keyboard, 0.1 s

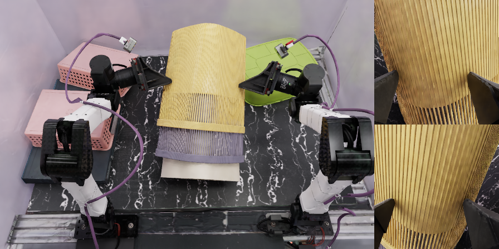R 160 697 573, -93 -5 36, 20 75 63, 92. L -87 684 587, 95 -2 32, 21 -72 -66, 92. Camera 952, -2 85 52, 100 3 0

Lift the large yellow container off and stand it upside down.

R> d1 r3 s10 i2 l1 x1 L> a4 r2 s4 i1 x1
